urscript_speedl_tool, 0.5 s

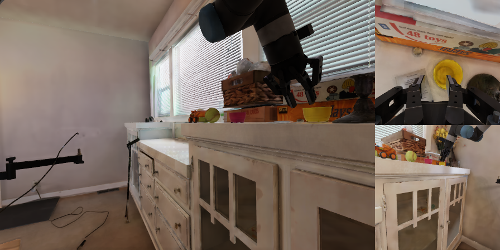R 285 -45 459, 41 90 14, 55 -12 -83, 35. Camera 14, 0 3 100, 100 3 0

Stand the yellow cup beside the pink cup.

speedl(in_tool([-0.001, 0.001, 0.024, 0.00, -0.01, 0.00]), a=5)
rq_move(150)
